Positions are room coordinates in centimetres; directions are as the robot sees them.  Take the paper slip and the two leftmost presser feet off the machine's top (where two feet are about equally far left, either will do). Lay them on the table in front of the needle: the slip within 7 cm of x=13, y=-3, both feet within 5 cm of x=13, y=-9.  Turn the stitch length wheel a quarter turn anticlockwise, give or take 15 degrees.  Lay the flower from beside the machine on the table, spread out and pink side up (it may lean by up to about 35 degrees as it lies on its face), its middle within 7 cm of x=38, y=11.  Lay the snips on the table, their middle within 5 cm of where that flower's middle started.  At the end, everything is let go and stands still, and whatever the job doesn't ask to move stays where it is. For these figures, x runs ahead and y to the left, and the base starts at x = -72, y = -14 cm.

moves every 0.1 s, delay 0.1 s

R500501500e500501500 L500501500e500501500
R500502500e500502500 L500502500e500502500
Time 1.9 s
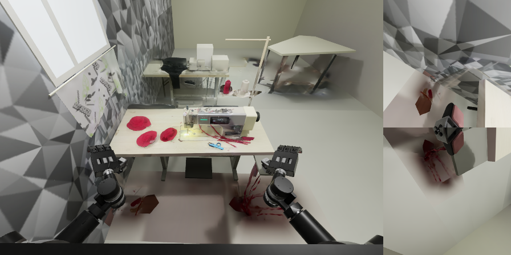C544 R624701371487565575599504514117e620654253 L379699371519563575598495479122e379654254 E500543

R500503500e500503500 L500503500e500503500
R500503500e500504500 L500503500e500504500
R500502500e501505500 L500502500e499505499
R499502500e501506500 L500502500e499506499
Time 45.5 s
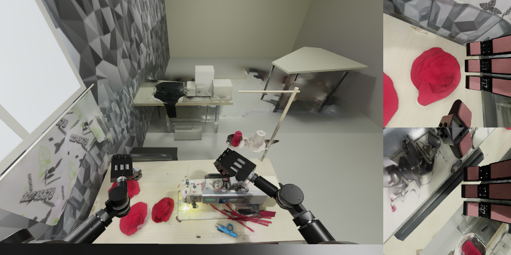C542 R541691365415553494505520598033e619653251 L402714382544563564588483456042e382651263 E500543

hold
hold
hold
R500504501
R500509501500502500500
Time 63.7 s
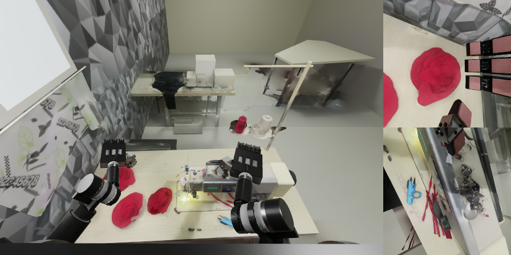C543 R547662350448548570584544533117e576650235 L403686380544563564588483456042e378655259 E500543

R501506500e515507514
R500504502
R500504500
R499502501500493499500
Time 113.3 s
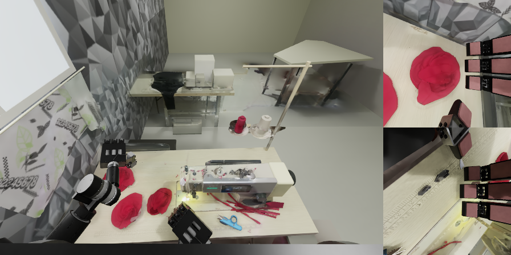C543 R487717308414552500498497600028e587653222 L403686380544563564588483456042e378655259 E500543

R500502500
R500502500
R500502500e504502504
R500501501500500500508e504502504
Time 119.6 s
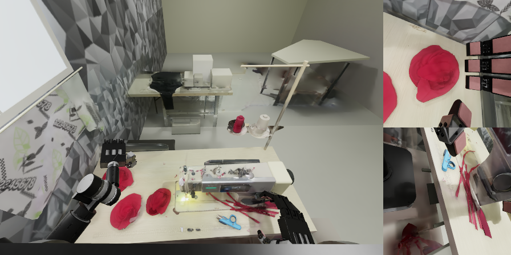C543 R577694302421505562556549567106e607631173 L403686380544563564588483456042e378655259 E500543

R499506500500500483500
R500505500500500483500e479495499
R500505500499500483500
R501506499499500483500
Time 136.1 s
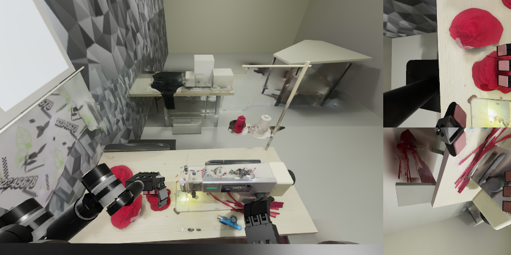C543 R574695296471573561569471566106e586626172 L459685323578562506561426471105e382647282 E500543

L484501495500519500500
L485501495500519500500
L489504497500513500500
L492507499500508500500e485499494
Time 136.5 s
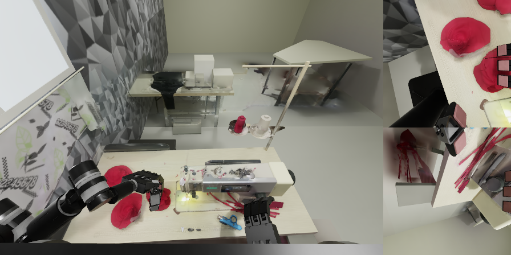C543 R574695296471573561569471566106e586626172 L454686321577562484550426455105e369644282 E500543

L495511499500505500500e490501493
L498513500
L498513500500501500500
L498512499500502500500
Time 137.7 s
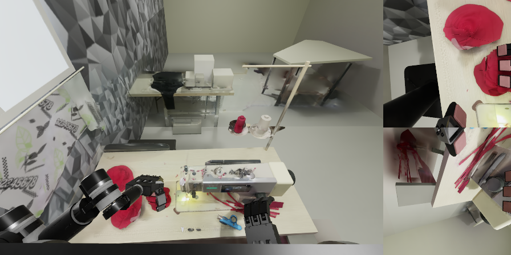C543 R574695296471573561569471566106e586626172 L459693322578562503559426468105e379649276 E500543

L512500500500488500500
L512501500500488500500
L506489499500494500500
L500477498500501501500
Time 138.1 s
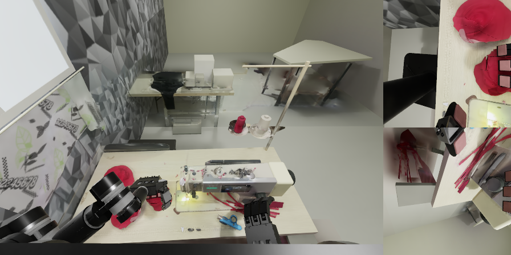C543 R574695296471573561569471566106e586626172 L463692323577562517564426479105e388650276 E500543

L498482503503505500500
L499491506506506500500
L497501508510507502495
L497507510514510502495
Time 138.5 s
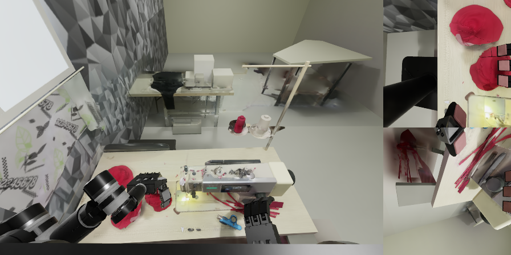C543 R574695296471573561569471566106e586626172 L463686324577562515563428470103e387649277 E500543

L496511510514510502500
L495512510514510502500
L495512509514510502493e477507478
L495512509514509502493e479508472
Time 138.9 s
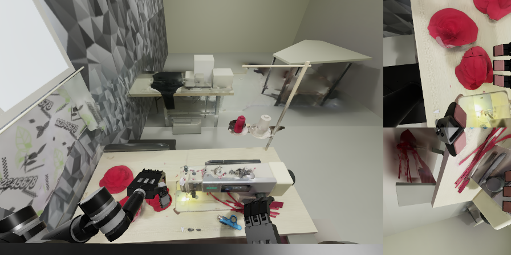C543 R574695296471573561569471566106e586626172 L462690329578560517558439445096e377650274 E500543

L496512508513509501500
L495512509513510502500
L495512510514510503494e482505472
L495512510514510502494e485507465
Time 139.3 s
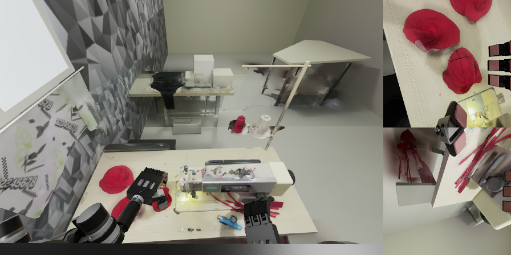C543 R574695296471573561569471566106e586626172 L461694334580558517549455426090e368652265 E500543

L495514508513509502500
L495513509514509503500
L495513510514510502493e491503474
L495513510514510502493e496504471
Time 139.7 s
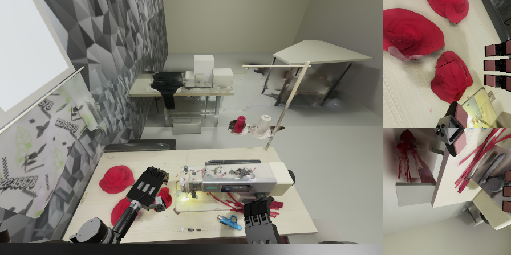C543 R574695296471573561569471566106e586626172 L460698338581555518538473411083e362653256 E500543

L494514509514509503500
L495513509514510503500
L497507506508506502500e500501495
L498502502502501502500e504502491
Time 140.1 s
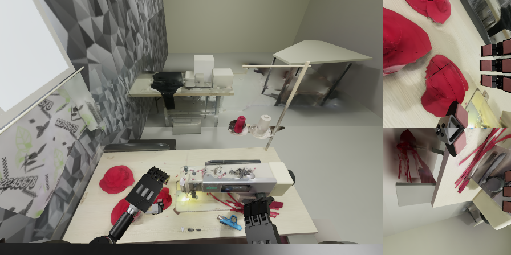C543 R574695296471573561569471566106e586626172 L458703342583554517525492404079e360653250 E500543

hold
hold
hold
hold
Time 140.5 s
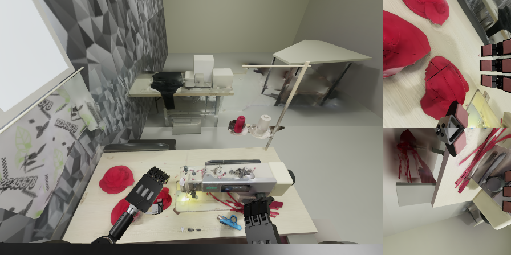C543 R574695296471573561569471566106e586626172 L458703343582554518525493404079e361654248 E500543

L500505499
L499509498
L499509498e507504487
L499508498e510505483
L499509497499500500500
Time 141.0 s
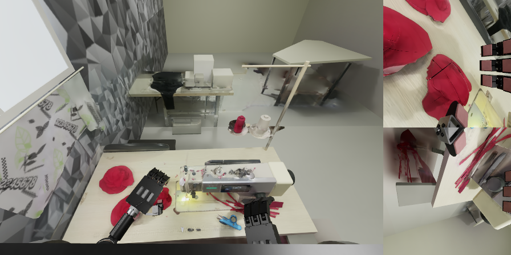C543 R574695296471573561569471566106e586626172 L458706342582554517525493403080e363655246 E500543

L500505498
L500504499e508503488
L499505499e510504485
L498507498
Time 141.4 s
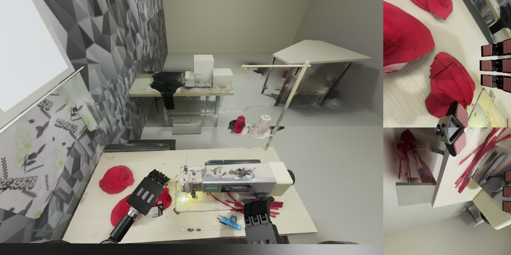C543 R574695296471573561569471566106e586626172 L457709341583554517525492403080e365656242 E500543

L499505499499500500500
L500504499e507502491
L500504500e509502489
L499505499
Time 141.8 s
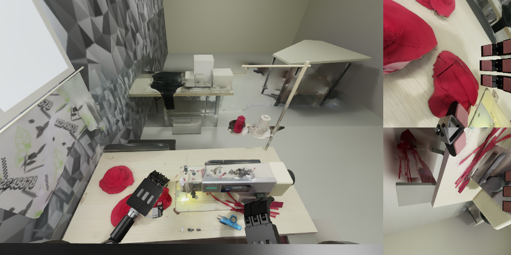C543 R574695296471573561569471566106e586626172 L457711341583554516525491404080e367656239 E500543

L500503499
L500502499
L500502500e506501493
L500502500e508502491
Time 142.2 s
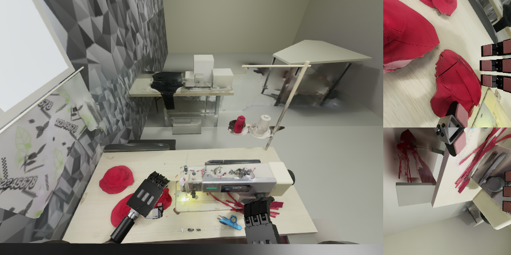C543 R574695296471573561569471566106e586626172 L457712341583554516525491404080e368657238 E500543

L500503499
L500503500499500500500
L500503500
hold
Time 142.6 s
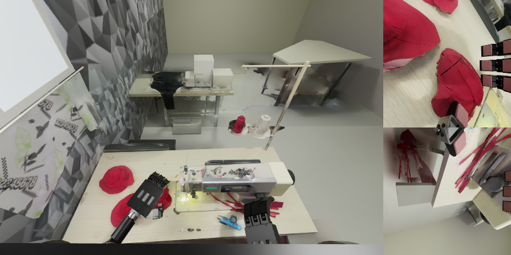C543 R574695296471573561569471566106e586626172 L457713341583554516525490404080e370657236 E500543

L500502500
L500502500e506501494
L500502500e507501493
L499503500
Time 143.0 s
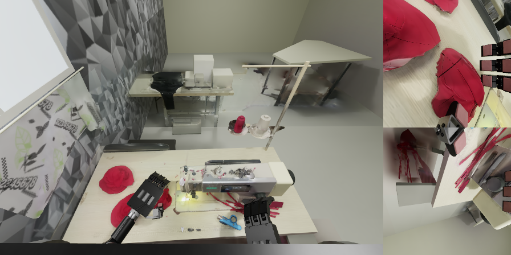C543 R574695296471573561569471566106e586626172 L457714341583554516525490404080e371657235 E500543

L500503500
L500502500
hold
hold
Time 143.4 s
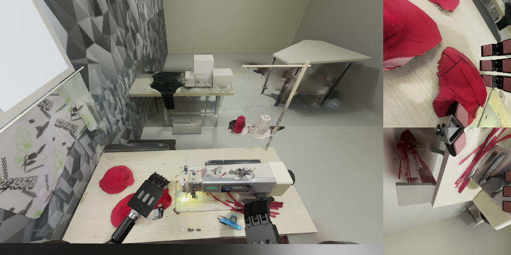C543 R574695296471573561569471566106e586626172 L457715341583554516525490404080e372657235 E500543

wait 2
L500500500501500500493
L500500499502500501493
L500500499503500501500
L500500499503499500495
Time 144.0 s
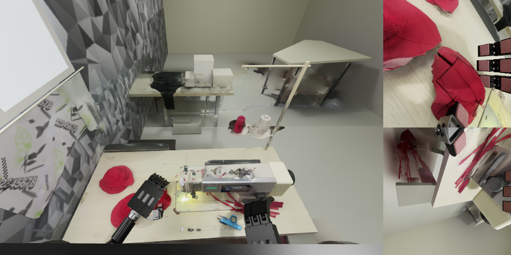C543 R574695296471573561569471566106e586626172 L457715341582554517525492403072e372658235 E500543

L500500500504500501492e507501495
L501500499504500501500e508501494
L500500499504499501496
L501499499503500500500
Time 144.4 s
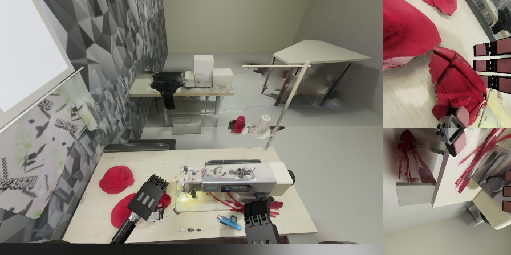C543 R574695296471573561569471566106e586626172 L457715341582554520526497403061e374658234 E500543

L501500499503500501496
L500500499504500501494e508501495
L500499499504500500496e509501493
L500500499504500501495
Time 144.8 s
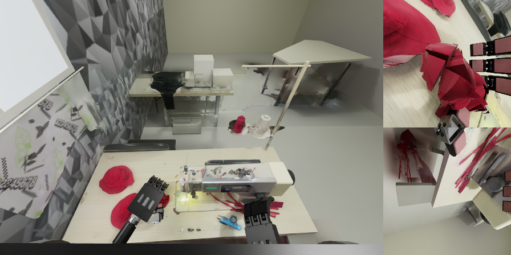C543 R574695296471573561569471566106e586626172 L457715340581553523526502403051e376658233 E500543

L501500499504500501496
L501499499503500500495
L501499499503500500496e509501494
L500499499504500501494e511501493
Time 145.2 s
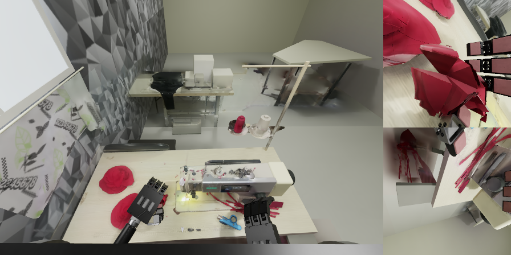C543 R574695296471573561569471566106e586626172 L457715340581553526526506404041e378658233 E500543

L500497498502500501496
L501493499501500500494
L500491500501500500496
L501491499501500500494
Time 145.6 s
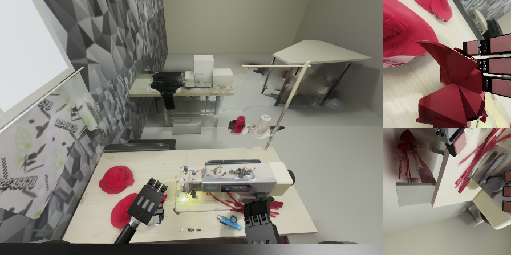C543 R574695296471573561569471566106e586626172 L457713340581553527527508404030e380658230 E500543

L501491499501500500496e503499491
L500492499500500500495e503499492
L500493499500500500496
L501492500501500500495
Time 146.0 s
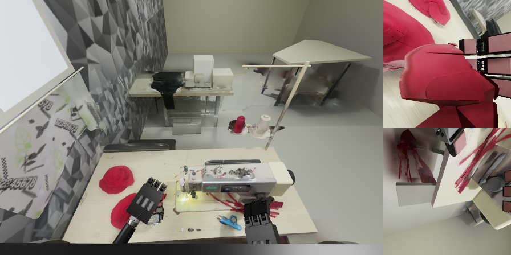C543 R574695296471573561569471566106e586626172 L457710340581553527527508404020e380658228 E500543

L501491501
L500489501
L500488501
L501488502
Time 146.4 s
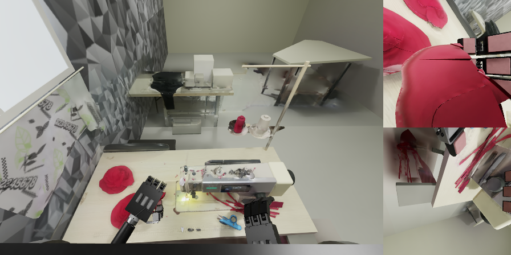C543 R574695296471573561569471566106e586626172 L457706340580553527527509404017e379658226 E500543

L501493501
L500498500
hold
hold
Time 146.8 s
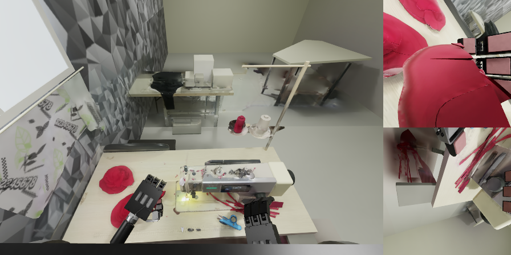C543 R574695296471573561569471566106e586626172 L457704341580553527527509404017e379658226 E500543

hold
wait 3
L499494515503497502500
L497488530505493505500
L497485535506492505500
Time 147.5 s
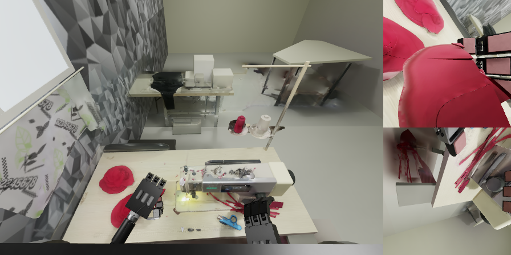C543 R574695296471573561569471566106e586626172 L456702345578554532530513405017e382658227 E500543

L497486534506492505500
L496489535506492505500
L495492535505492505500
L492497535504493506500
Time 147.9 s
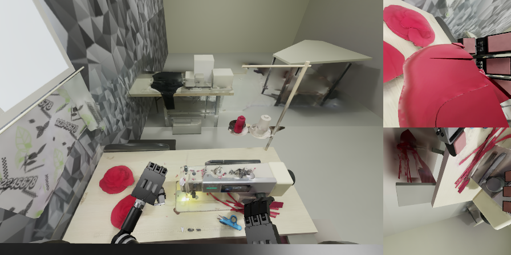C543 R574695296471573561569471566106e586626172 L454697360568557546540524411017e392658235 E500543

L490501535502495507500
L489504535501495508500
L489505535501495507500
L489505535501495507500e509494534
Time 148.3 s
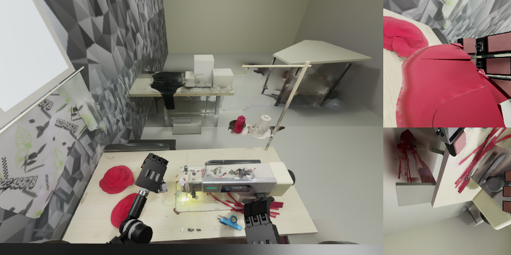C543 R574695296471573561569471566106e586626172 L449698375557563553544531416017e400657246 E500543

L488505535502495507500e510493536
L491506530501497506500
L493508524500497506500
L496511514499498505500
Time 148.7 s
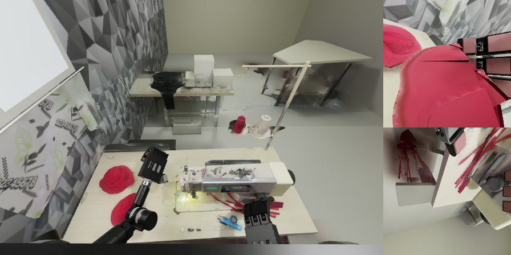C543 R574695296471573561569471566106e586626172 L444702389547567557546537419017e404654259 E500543

L499512506499499504500
L499513503498499504500
L500514503498500504500
L500508502
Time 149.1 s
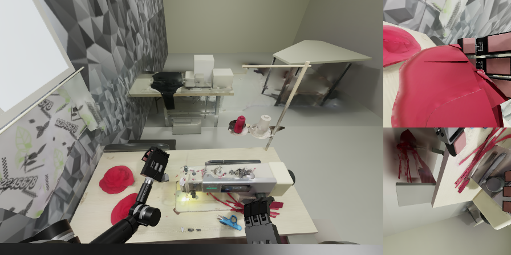C543 R574695296471573561569471566106e586626172 L443707392542571556545538419017e409652265 E500543

hold
hold
hold
L503500498499500500509
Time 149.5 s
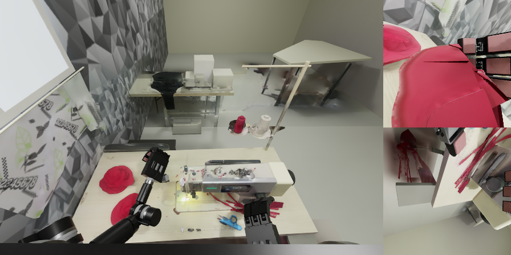C543 R574695296471573561569471566106e586626172 L443709392541572556544538419017e410651266 E500543

L505500496499500500509
L505500495499500500511
L506501495498500500509
L506501494498500500512
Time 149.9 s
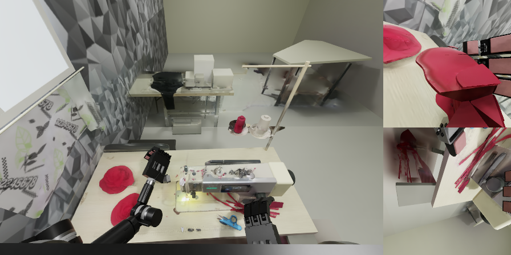C543 R574695296471573561569471566106e586626172 L446708390541573555544537418034e411652264 E500543

L505500494499500500509
L505499494497500500507
L506498494496500500500
L506496493496500499505
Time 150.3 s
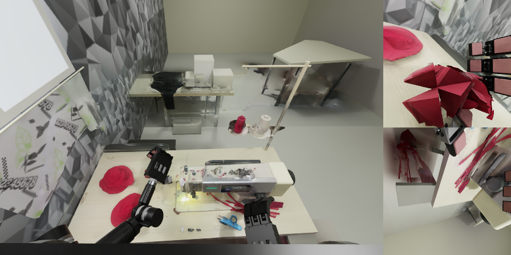C543 R574695296471573561569471566106e586626172 L448708388541575552544534417048e411653261 E500543

L507496492495500499500
L506497492495500498505
L507497493496500498505
L506495492495500498500
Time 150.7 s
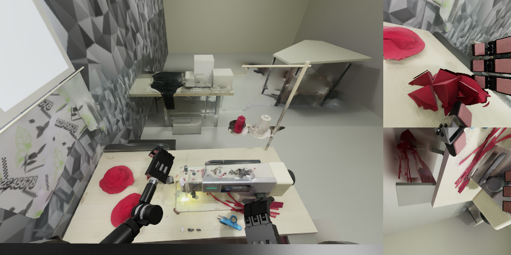C543 R574695296471573561569471566106e586626172 L451707385542578547544527414057e412653255 E500543

L506493491495500496500
L505492490495499494500
L505491489494499494500
L505491489493500494500
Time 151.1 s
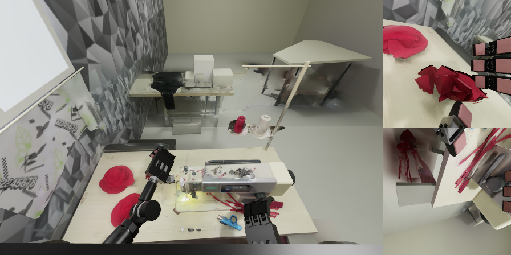C543 R574695296471573561569471566106e586626172 L454703381547579540546518413058e416653249 E500543

L505491490493500494500
L501488493494498492500
L497485496495497491500
L491480501495496489500
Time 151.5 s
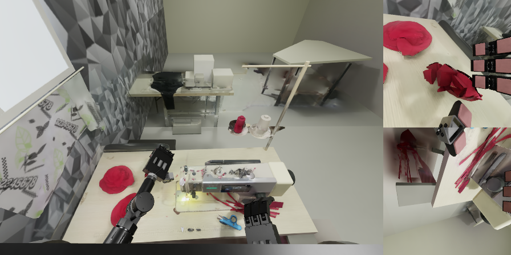C543 R574695296471573561569471566106e586626172 L455698378554577534548505412058e425650243 E500543

L487476505495495487500
L485475507495494487500
L485476507495494487500
L492486504498496492500
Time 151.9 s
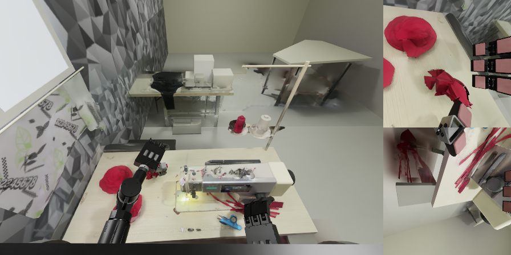C543 R574695296471573561569471566106e586626172 L450688380566568532553488416058e436643242 E500543

L498496501
Le504497500
Le504497501
hold
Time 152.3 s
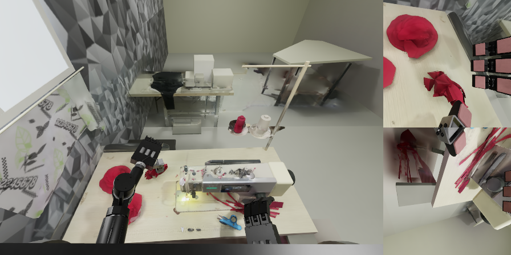C543 R574695296471573561569471566106e586626172 L449686380568566533555486417058e440640243 E500543

hold
hold
hold
L500499501e501499501
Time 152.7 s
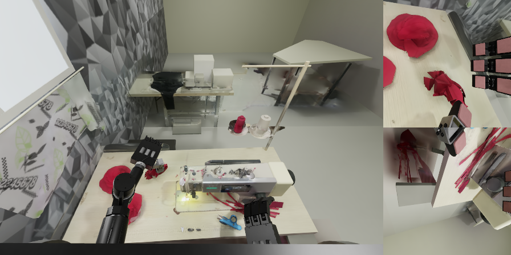C543 R574695296471573561569471566106e586626172 L449686380568566533555485418058e440640243 E500543

L500495504501499499500e498501502
L500489508503499497500e494504502
L499485512505499495500e490507504
L498481514507498493500e487508504
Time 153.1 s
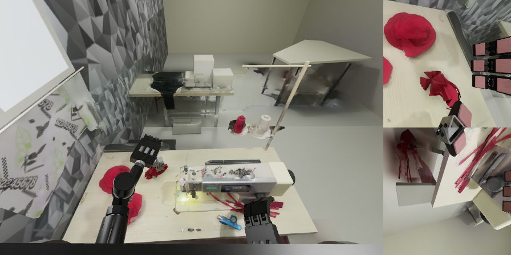C543 R574695296471573561569471566106e586626172 L449683383570562536555486418058e438642244 E500543

L499478515507497492500e484510505
L500476516507497490500e480511506
L499475516508498491500e478512507
L500476513507498489500e475512507
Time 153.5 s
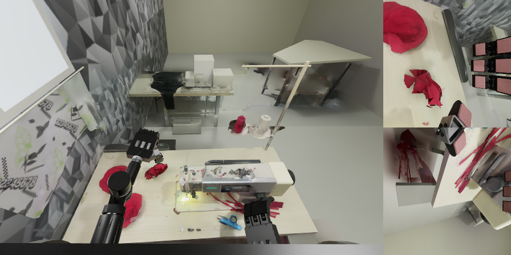C543 R574695296471573561569471566106e586626172 L449673389576548545557487419058e431646246 E500543

L501478511506499488500e473512507
L501481510506500489500e471512508
L501485507504500487500e468511508
L501489504502500486500e467510507
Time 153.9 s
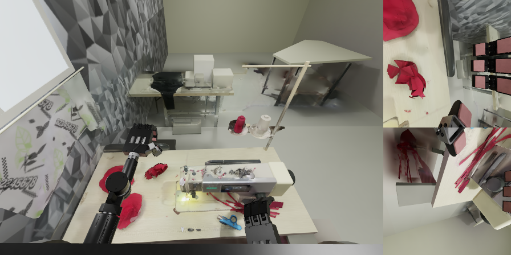C543 R574695296471573561569471566106e586626172 L449664394582528550555483418058e419651250 E500543

L501493501500500485500e466509508
L500500499499500487500e466508507
L499505497497501487500e466506507
L497511496495501489500e466505507
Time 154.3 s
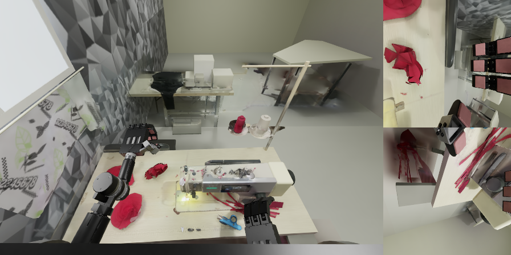C543 R574695296471573561569471566106e586626172 L450663394586510549550471419057e405655253 E500543

L496515494494500488500e467503506
L495518492493500489500e468502505
L494521491492500491500e470501505
L493523490492500492500e472500504
